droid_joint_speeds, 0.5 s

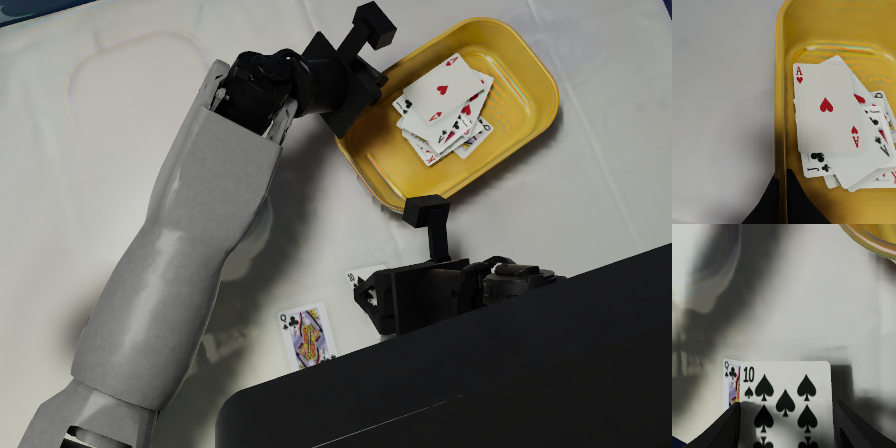R joints 28 -28 26 131 -79 -38 -46, 271 -38 62, 37 48 -80, -3 -85 -52, 56. L joints 18 18 -43 -92 1 42 45, 509 -115 60, 12 -71 -69, -95 -28 12, 4. Camera 158 54 990, 21 -7 -97, -32 -95 0

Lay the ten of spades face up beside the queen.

[0.21, 0.20, -0.13, -0.03, 0.31, -0.11, 0.21, 0.42, 0.00, 0.00, 0.00, 0.00, 0.00, 0.00, 0.00, 1.00]
